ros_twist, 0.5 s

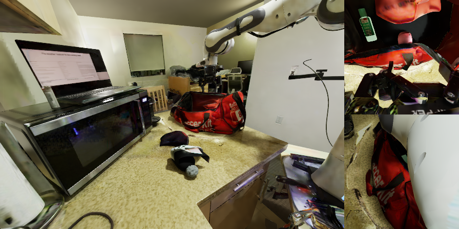R 577 -174 237, -7 14 -99, -99 10 9, 88. Camera 347 613 408, 54 -76 -37, -83 -55 -7

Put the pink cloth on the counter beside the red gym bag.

twist: {linear: {x: -0.009, y: -0.027, z: -0.018}, angular: {x: 0.00, y: -0.02, z: 0.04}}
gripper: {position: 0.088}
